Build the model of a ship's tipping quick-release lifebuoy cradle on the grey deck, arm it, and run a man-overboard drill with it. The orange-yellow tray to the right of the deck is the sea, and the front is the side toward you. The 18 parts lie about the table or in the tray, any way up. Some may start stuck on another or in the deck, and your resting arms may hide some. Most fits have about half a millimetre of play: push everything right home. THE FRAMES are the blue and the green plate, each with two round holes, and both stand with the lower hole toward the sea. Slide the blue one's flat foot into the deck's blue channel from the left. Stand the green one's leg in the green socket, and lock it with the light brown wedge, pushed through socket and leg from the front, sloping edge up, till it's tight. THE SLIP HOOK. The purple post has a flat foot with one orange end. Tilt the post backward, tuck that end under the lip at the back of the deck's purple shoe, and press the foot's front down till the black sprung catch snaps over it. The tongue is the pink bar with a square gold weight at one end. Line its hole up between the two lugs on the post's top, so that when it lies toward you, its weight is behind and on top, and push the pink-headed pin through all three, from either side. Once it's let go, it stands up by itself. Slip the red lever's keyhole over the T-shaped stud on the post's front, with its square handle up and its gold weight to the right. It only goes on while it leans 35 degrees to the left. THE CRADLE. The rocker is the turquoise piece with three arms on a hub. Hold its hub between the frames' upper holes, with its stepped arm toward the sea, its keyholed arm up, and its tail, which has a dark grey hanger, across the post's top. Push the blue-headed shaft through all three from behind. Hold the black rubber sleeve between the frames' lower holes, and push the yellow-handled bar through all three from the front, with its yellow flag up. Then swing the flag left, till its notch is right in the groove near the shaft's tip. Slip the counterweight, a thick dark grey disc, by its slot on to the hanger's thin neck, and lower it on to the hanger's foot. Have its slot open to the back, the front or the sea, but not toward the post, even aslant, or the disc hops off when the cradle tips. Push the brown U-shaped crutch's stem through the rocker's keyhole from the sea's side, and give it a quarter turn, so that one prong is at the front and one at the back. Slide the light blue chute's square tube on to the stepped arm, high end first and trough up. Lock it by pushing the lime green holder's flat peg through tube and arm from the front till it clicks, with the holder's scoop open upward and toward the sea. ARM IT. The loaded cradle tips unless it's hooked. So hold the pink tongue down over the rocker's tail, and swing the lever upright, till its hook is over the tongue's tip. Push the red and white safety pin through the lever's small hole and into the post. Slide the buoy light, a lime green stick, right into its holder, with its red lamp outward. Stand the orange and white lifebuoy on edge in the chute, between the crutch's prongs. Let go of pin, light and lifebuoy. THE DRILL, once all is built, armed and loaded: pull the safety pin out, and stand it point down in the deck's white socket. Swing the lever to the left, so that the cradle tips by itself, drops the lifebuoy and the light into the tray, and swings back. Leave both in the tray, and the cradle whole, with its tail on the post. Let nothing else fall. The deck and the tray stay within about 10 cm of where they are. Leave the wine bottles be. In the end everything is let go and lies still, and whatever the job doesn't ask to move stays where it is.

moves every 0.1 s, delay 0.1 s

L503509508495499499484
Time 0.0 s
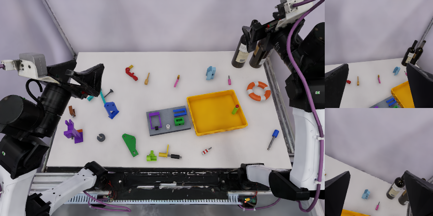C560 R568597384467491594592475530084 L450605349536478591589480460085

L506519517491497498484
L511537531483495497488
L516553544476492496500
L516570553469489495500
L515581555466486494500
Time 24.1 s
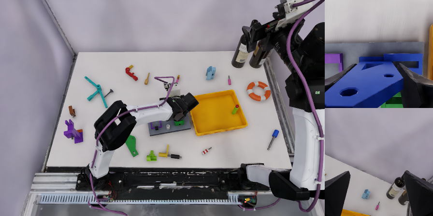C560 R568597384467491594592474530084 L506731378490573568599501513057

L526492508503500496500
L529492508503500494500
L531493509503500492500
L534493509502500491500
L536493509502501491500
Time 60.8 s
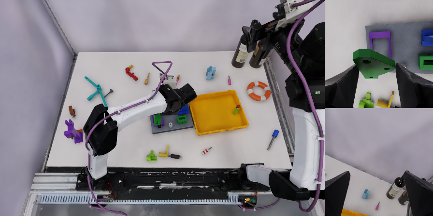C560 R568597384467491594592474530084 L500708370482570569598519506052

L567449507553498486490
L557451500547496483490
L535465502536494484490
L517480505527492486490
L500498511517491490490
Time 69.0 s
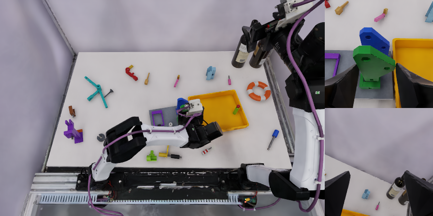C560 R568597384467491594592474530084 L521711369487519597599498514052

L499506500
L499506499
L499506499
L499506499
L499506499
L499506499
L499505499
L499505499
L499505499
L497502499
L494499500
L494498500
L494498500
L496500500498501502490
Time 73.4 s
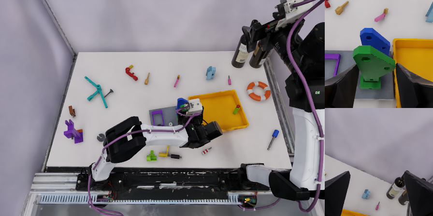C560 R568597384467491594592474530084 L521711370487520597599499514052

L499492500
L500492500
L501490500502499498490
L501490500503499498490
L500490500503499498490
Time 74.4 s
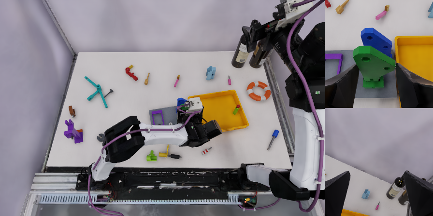C560 R568597384467491594592474530084 L520711369487523597599504512052

L503491500
L505487499502500496490
L506484498503500495490
L508484499504499493490
L508486499505499493490
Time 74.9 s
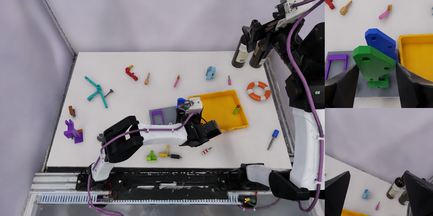C560 R568597384467491594592474530084 L519710369487523596599507512052

L509492499505499493490
L508499500504499493490
L507499501504499493490
L507498501504499493490
L507498501504499493490
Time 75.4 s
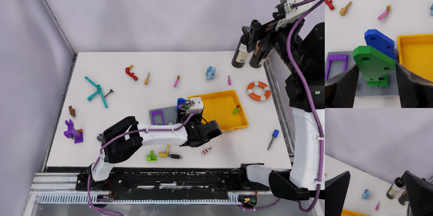C560 R568597384467491594592474530084 L519709368487523596599507511052

L506499501504499493490
L506499501504499494490
L505499501504499494490
L504500501504499495490
L502500500503498497490
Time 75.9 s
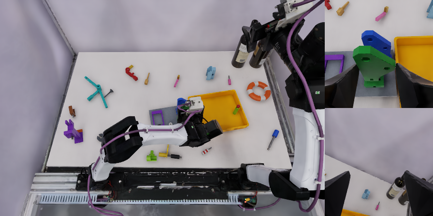C560 R568597384467491594592474530084 L521709369489522597599502511052

L500500500503498498490
hold
hold
hold
L500502501
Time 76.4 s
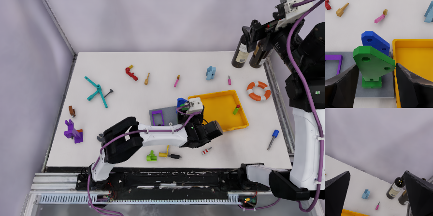C560 R568597384467491594592474530084 L521708369488520597599499513052

L500503500
L501503500
L501503500
L500503500
hold
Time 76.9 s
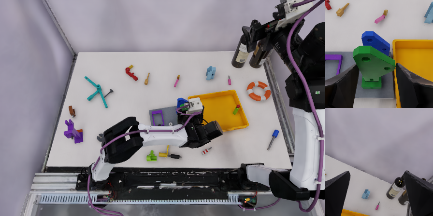C560 R568597384467491594592474530084 L521709369487520597599500513052

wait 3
L501501502
L500503503
L500504504
L500506504499499499490
L499506503
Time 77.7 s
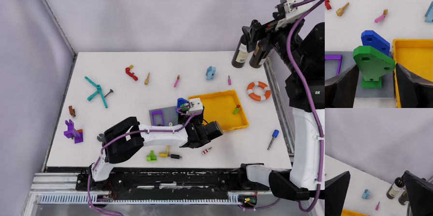C560 R568597384467491594592474530084 L521709369487519597599499513052

L498507503
L499504502
L499501503
L499501502
L499500503
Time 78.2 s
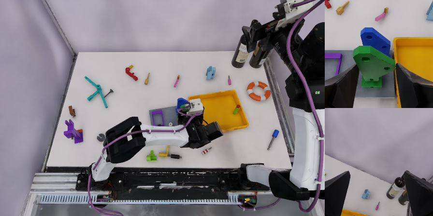C560 R568597384467491594592474530084 L521710369487520597599500513052

L500500502
hold
hold
hold
hold
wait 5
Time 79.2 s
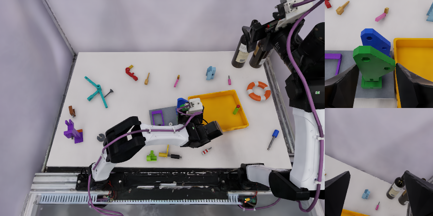C560 R568597384467491594592474530084 L521710369487520597599500514052

L500501500
L500502500
L500504500
L500506500
L500507500
L499508500
L499508500
L499507500
L498508500
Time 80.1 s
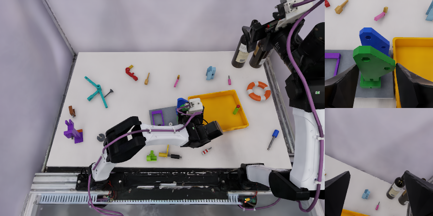C560 R568597384467491594592474530084 L522711369487521597599499513052

L498508499
L498508499
L497507499
L497506499
L497506499
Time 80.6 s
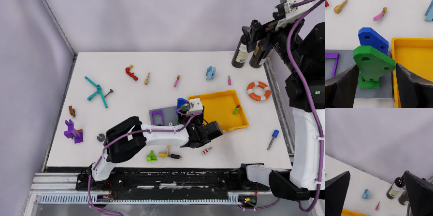C560 R568597384467491594592474530084 L522711370487520597599498514052

L497506499
L497506499
L498506498498501502490
L498506498498501502490
L498506498498501502490
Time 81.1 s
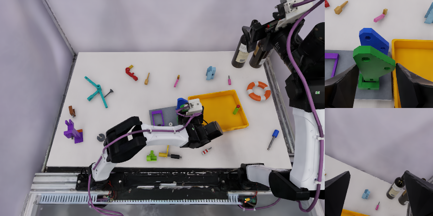C560 R568597384467491594592474530084 L522711370486518597599497514052

L499505498498502502490
L499505499497502502490
L499505499497502502490
L499505499497501502490
L499505499497501502490
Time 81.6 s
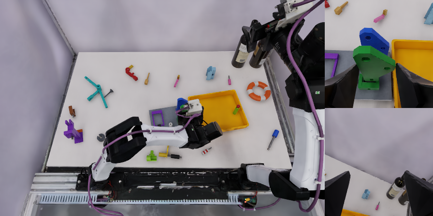C560 R568597384467491594592474530084 L522711370487518598599496514052

L499505499497501502490
L499505499497501503490
L499506499497501503490
L499505499497501503490
L499504499497501503490
L499505499497501503490
L497501497497502503490
L496499495497502504490
L496499495497502504490
L496499495497502503490
L496501495497502503490
L496503496497502503490
L498505497497502504490
